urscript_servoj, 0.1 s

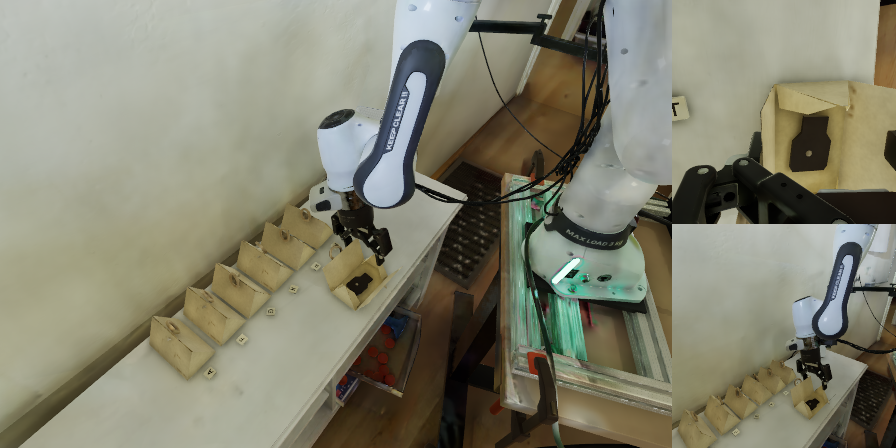R joints -10 30 12 -142 -4 159 -60, 387 52 65, -22 10 -97, -89 39 25, 88. Camera 298 571 764, 19 -64 -75, -96 -29 0
servoj([-0.1803, 0.5280, 0.2158, -2.4817, -0.0682, 2.7702, -1.0518])
rq_move(2)

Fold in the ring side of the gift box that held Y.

servoj([-0.1839, 0.4886, 0.2334, -2.5228, -0.0566, 2.7741, -1.0454])
rq_move(1)
